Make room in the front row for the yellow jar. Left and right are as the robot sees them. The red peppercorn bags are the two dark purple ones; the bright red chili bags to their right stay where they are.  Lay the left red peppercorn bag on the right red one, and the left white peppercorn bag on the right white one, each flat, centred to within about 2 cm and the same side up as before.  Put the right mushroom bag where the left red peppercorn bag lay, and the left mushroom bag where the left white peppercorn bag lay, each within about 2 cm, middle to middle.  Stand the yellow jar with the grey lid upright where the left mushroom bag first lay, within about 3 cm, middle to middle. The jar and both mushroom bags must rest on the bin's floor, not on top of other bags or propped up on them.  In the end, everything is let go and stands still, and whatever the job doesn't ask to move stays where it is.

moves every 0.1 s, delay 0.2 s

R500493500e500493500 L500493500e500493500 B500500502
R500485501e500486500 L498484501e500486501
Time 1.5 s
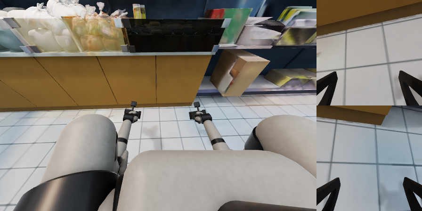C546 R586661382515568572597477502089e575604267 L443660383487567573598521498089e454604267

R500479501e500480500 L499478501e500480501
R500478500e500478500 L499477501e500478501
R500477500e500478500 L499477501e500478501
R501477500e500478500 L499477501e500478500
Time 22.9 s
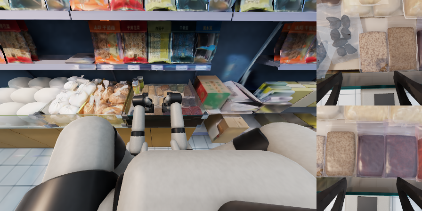C546 R524634366498588547600500504070e532601270 L480634366501586551600499500074e477607268

B519494501
B518494501
B518494502
B518494502
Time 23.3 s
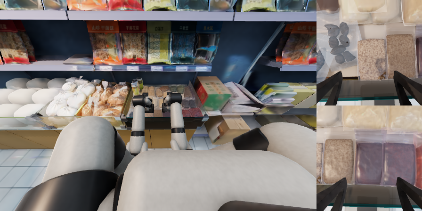C546 R521634368498588547600500504070e530602272 L478634367501586551600499500074e476607270

B518495501
B518495501
B518494501
B518494501
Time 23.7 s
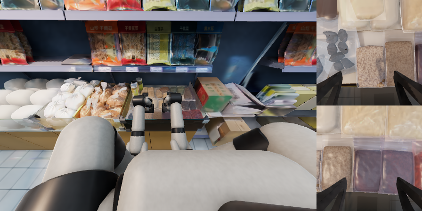C546 R521634369498588547600500504070e530601272 L477634368501586551600499500074e475607271

B514495501
B509497501
B505498500
hold
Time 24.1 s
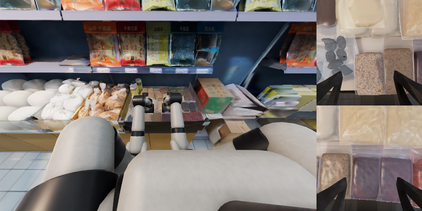C546 R521634367498588547600500503070e528601270 L477633366501586551600499499074e474607269

hold
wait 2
R497513498498501500500
R495524496496501500500
R495527494494501500500
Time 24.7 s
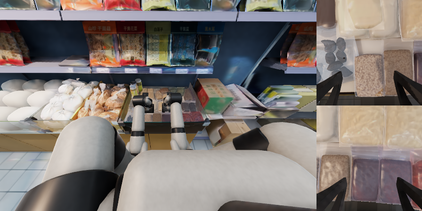C546 R520634367498588547600501503070e528601270 L477633366501586551600499499074e474607269

R500514497497501499500
R499508500499501500500
R499509500498501500500
R499512498
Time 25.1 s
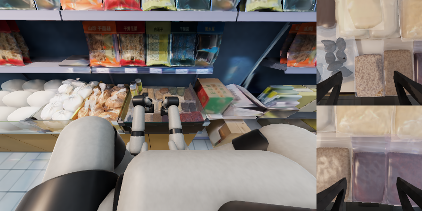C546 R518643364498591541600501503070e526600270 L477633366501586551600499499074e474607269

R500510498498501499500
R500508499e492496499
R500506500
R496506500499500501500
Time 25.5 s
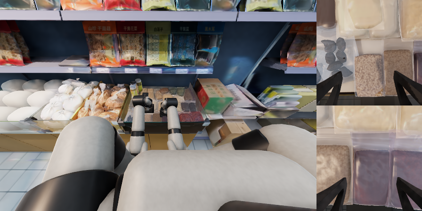C546 R517647364499592538600500502070e525600270 L477633366501586551600499499074e474607269

R496506499
R498505500499500501500
R500502501
hold
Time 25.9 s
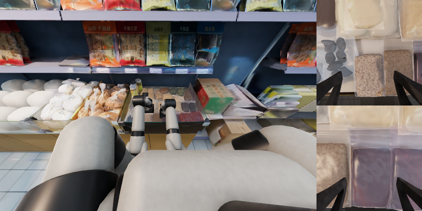C546 R517650363500593537600499502070e523599270 L477633366501586551600499499074e474607269

R499499502
R499499502
R500499502
hold
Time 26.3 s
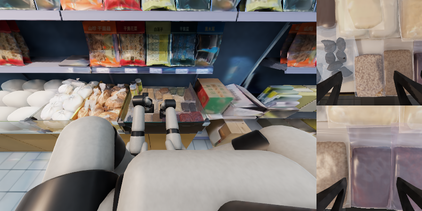C546 R517651363500593536600499501070e523599270 L477633366501586551600499499074e474607269

hold
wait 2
R500502500498501500500
R500505501496501500500
R499502502497501500500
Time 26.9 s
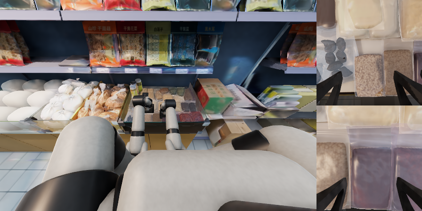C546 R517652363500594535600500501070e523599270 L477633366501586551600499499074e474607269

R499499504
R500502503498500500500
R502503501
R500501502
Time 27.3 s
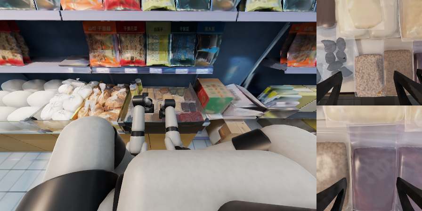C546 R516654363499595532600501500070e522598272 L477633366501586551600499499074e474607269

R499502502
R499502501
R501503501
R500504501
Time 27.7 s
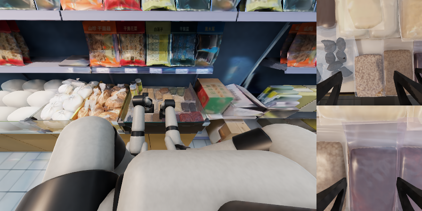C546 R516656363499595530600501500070e522597273 L477633366501586551600499499074e474607269

R500504500
R500503500
R500505500
R500504500
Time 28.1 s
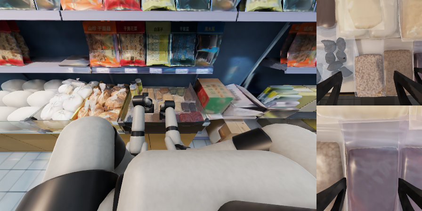C546 R517658363499595531600501501070e522597273 L477633366501586551600499499074e474607269

R500502500
R500501500
R500502500
R500502500
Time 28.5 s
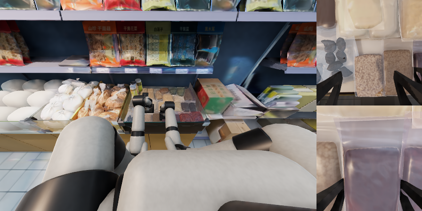C546 R517660363499595531600501500070e522597273 L477633366501586551600499499074e474607269

R501502500
R501503500
R501504500
R501504500
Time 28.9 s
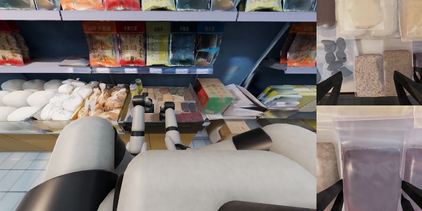C546 R517661364499595531600500501070e522597274 L477633366501586551600499499074e474607269

R501504499
R500505499
R500504498
R500500500
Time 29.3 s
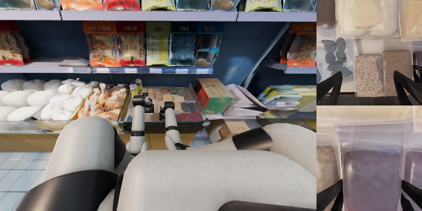C546 R516661365499595531600500500070e522597274 L477633366501586551600499499074e474607269

hold
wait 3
R500501499500500500495
R500501499500500500495
R500500499500500500495
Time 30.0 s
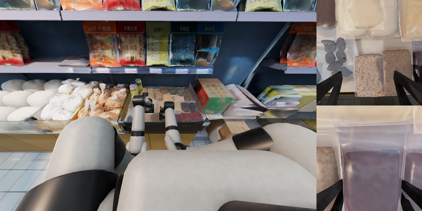C546 R516661365500595532600500500070e522596274 L477633366501586551600499499074e474607269

R500500499500500500495
R500500499500500500495
R500500499500500500495
R500500499500500500508
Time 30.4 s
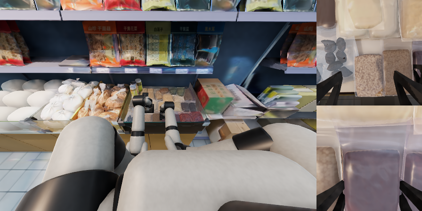C546 R516661365500595532600500500065e522596274 L477633366501586551600499499074e474607269

hold
R500478498501500500500
R501456498503500500500
R501464501504500500500
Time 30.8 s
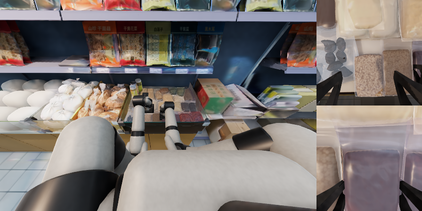C546 R516660365500595532600500500065e522597274 L477633366501586551600499499074e474607269

R502485504
R501497501
R502498500
R502497501
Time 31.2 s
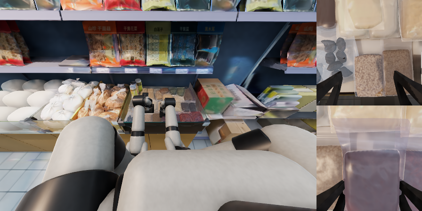C546 R516650364499594535600501501065e522598272 L477633366501586551600499499074e474607269

R501497501
R500497502
R500498501
R501498501
hold
R515499500499501500500
R530499500498501500500
R533497501
R526495503500500499500
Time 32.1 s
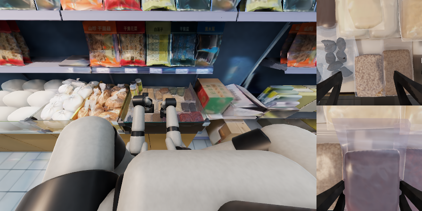C546 R519652363499594533600501500065e524598272 L477633366501586551600499499074e474607269

R520496502499500500500
R521496502
R517496502
R513497501500500500500
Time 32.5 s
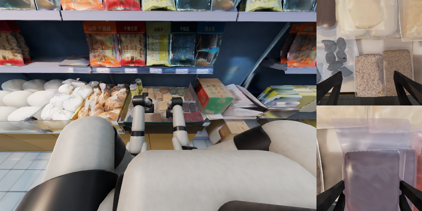C546 R530652363500595531600500499065e530601273 L477633366501586551600499499074e474607269

R509500501
R506502502
R503504502
R503504502
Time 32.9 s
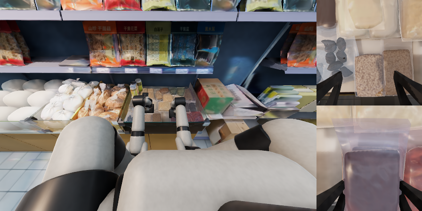C546 R535652363500595530600500499065e534601274 L477633366501586551600499499074e474607269

R502505501
R501504500
R500504500
R499503500499500500514
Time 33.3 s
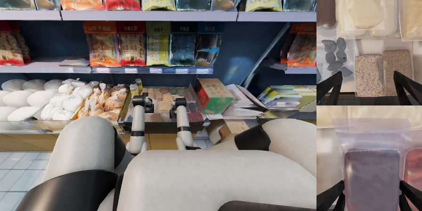C546 R536654364500595531600500499065e534602274 L477633366501586551600499499074e474607269

R500502500499500500510
R500501500500500500505
hold
R499498501
